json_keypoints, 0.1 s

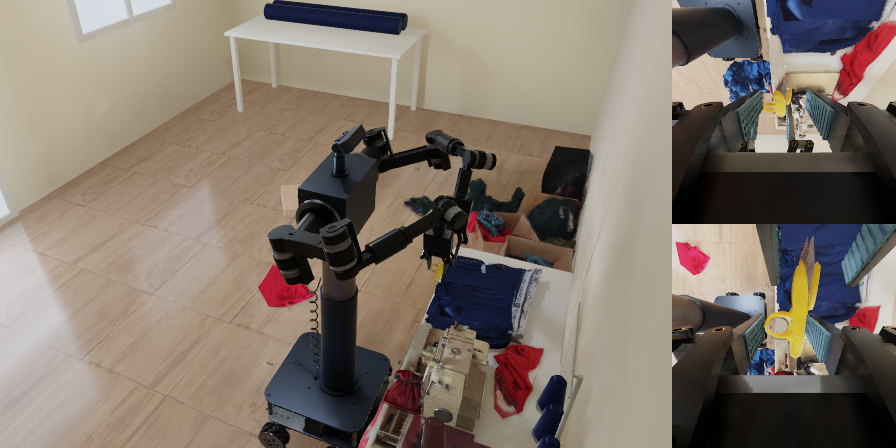R 396 -36 328, 0 30 -95, 100 1 0, 47. L 417 11 361, 0 -41 -91, 100 0 -1, 51. Camera 671 -1574 1574, -33 75 -57, 92 40 0
{"right": {"points": [396.1, -72.9, 442.6, 362.3, -36.6, 328.4, 429.2, -36.1, 328.3]}, "left": {"points": [417.3, 60.1, 470.4, 452.0, 11.1, 360.6, 381.4, 11.0, 361.0]}}

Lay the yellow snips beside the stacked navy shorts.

{"right": {"points": [396.0, -72.8, 442.6, 367.5, -36.7, 328.3, 423.8, -36.2, 328.3]}, "left": {"points": [415.9, 58.8, 467.2, 451.1, 10.0, 357.4, 379.8, 10.0, 357.7]}}
